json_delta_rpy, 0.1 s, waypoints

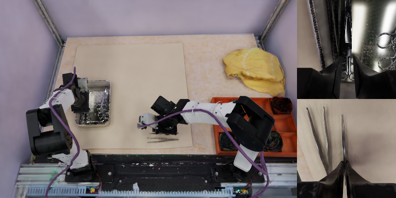R 178 -19 19, 0 34 -94, 100 0 0, 2. L 285 365 25, 33 2 -94, 6 -100 0, 17. Camera -162 27 960, 48 3 -88, 1 -100 -3

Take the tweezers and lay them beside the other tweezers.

{"right": {"position": {"x": -0.1, "y": -0.2, "z": -0.3}, "rotation": {"roll": -0.4, "pitch": 0.3, "yaw": -0.3}, "grip": 0.28}, "left": {"position": {"x": -0.1, "y": -0.1, "z": 0.0}, "rotation": {"roll": -0.3, "pitch": -0.4, "yaw": 0.4}, "grip": 0.00}}
